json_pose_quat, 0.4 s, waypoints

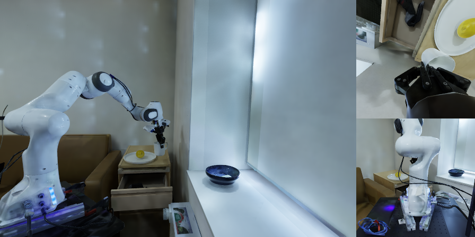R 752 40 339, 16 -3 -99, 42 91 4, 6. Camera -207 -845 719, 79 60 -13, 61 -80 0
{"arm": {"position": [0.752, 0.040, 0.339], "rotation": [0.081, 0.214, 0.974, 0.001], "gripper": 0.006}}

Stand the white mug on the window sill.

{"arm": {"position": [0.690, -0.012, 0.405], "rotation": [0.074, 0.241, 0.968, 0.009], "gripper": 0.000}}
